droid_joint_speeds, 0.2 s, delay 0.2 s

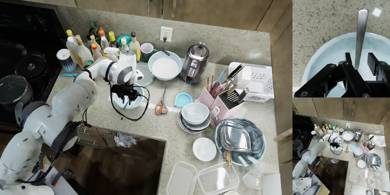R joints -4 49 12 -71 -16 102 -15, 670 21 74, -30 -15 -94, -45 89 0, 34. Camera 325 -451 1223, 34 31 -89, 66 -75 -1

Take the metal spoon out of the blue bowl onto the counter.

[0.00, 0.00, 0.00, -0.02, 0.00, 0.02, 0.00, 0.61]
